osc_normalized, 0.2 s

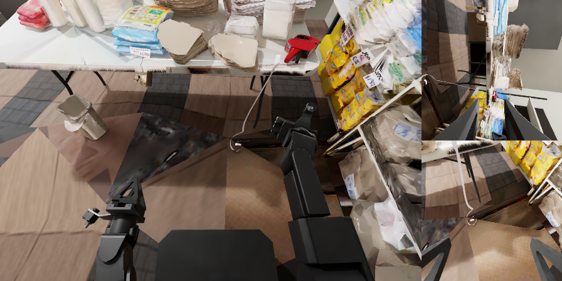R 573 -266 101, 70 -32 -64, -41 -91 0, 99. L 375 238 125, 98 -1 -18, 18 1 98, 31. Base. Camera 219 26 648, 50 0 -87, -1 -100 0

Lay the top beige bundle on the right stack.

[0.000, 0.000, 0.000, 0.000, 0.000, 0.000, -0.99, 0.000, 0.000, 0.000, 0.000, 0.000, 0.000, 0.39, 0.060, 0.006, -0.004]
